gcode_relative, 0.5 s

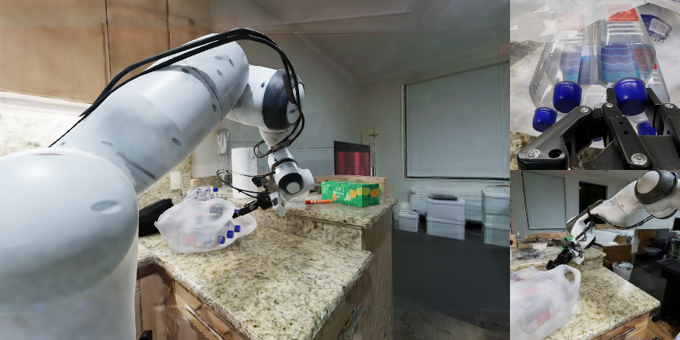R 579 301 104, -40 81 -43, 90 43 -4, 31. Camera -48 -280 319, 80 60 -4, 60 -80 -4

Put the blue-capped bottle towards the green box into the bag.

G91 G1 X-1.5 Y2.9 Z-1.6 A-0.3 B-0.1 C0.0 S54.7
